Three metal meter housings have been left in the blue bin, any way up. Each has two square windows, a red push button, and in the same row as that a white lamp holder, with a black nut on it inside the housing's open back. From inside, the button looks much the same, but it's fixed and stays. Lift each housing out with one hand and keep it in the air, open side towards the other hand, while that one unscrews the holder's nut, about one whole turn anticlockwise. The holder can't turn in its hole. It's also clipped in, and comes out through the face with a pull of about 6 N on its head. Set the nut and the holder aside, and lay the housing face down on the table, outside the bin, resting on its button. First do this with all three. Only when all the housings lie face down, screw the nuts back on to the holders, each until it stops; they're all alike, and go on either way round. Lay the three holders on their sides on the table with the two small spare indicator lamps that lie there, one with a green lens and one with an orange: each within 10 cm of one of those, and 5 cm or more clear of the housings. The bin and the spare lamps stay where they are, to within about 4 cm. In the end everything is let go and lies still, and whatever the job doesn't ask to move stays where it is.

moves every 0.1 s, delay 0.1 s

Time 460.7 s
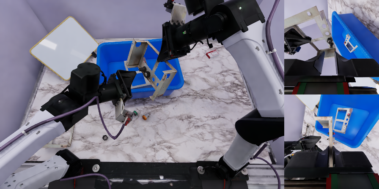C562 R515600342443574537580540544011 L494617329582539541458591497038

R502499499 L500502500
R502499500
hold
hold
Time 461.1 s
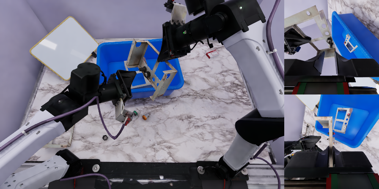C562 R516600341444574536581540543011 L494617329582539541458591497038

hold
L499502501
hold
L507503504487494493512
L515505508475488485512
L522506512465483479509
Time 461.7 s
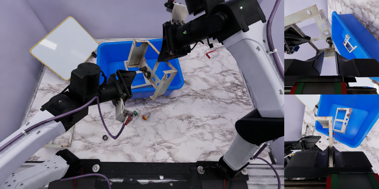C562 R516600341444574537581540543011 L495619330582540541462591487049

L526501513461480474500
L521497511472484480500
L515495509483489486500
L509494506493494492500
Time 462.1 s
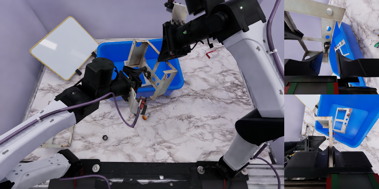C562 R516600341444574537581540543011 L501622333582540542481587454049

L506493504497497495500
L505492503500498497500
L505491502501499497500
L509492504502500498500
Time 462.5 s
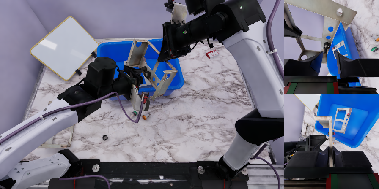C562 R516600341444574537581540543011 L501622333581540543485585449049

L513494506502501498500
L515497508
L515500509
L511498507
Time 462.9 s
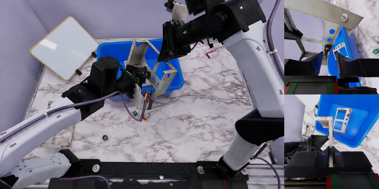C562 R516600341444574537581540543011 L504623335581540543485585449049

L508494504
L505492502503500498500
L504491502503500498500
L503492501
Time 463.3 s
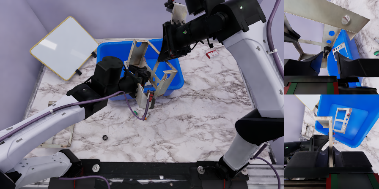C562 R516600341444574537581540543011 L506623336581539543486585450049

L503493501
L503494501
L502495501
L501497501
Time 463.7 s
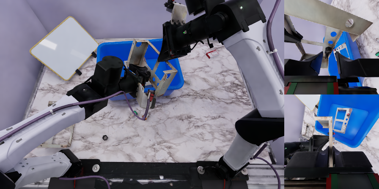C562 R516600341444574537581540543011 L506622336582537543487586451049

hold
hold
hold
L501501499500501501460
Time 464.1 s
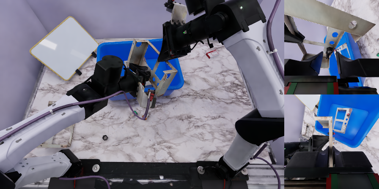C562 R516600341444574537581540543011 L506621336582537544487586451049

L502500498500501501460
L502500498500501501461
L502501498500501501481
L502501498500502501481
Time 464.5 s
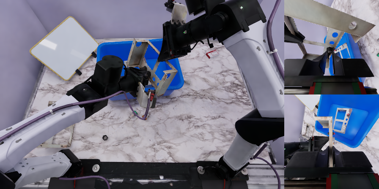C562 R516600342444574537581540543011 L507621336582537544487587452020

L502501498500502501481
L502501498489497494490
L502500497478491488490
L501500497464485479490
L501499497454480473490
